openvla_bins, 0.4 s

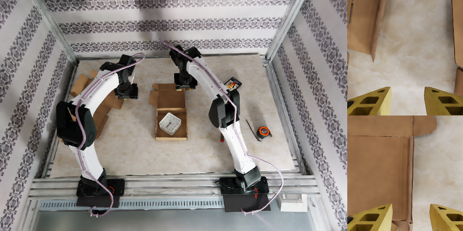R 56 -130 1005, 2 35 93, 100 -3 -1, 35. L -202 -86 970, 1 29 96, 100 -1 -1, 30. Camera 936, -2 -49 -87

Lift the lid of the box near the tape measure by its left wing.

131 153 154 125 130 127 92 128 128 128 128 128 128 82
